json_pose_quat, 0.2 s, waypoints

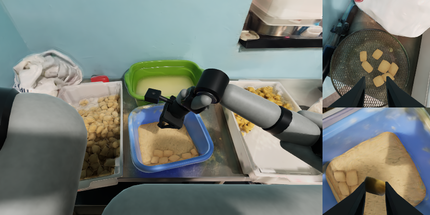R 417 52 146, 15 47 -87, 96 -27 2, 25. L 341 598 164, 51 24 -83, 43 -90 0, 27. Base. Camera 62 59 585, 70 0 -71, 0 -100 1
{"right": {"position": [0.417, 0.052, 0.146], "rotation": [0.146, -0.770, -0.585, -0.208], "gripper": 0.025}, "left": {"position": [0.341, 0.598, 0.164], "rotation": [0.065, -0.933, -0.208, -0.287], "gripper": 0.027}, "base": [0.000, 0.000, 0.000]}

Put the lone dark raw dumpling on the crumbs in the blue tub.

{"right": {"position": [0.411, 0.075, 0.111], "rotation": [0.155, -0.767, -0.588, -0.204], "gripper": 0.024}, "left": {"gripper": 0.029}, "base": [0.000, 0.000, 0.001]}
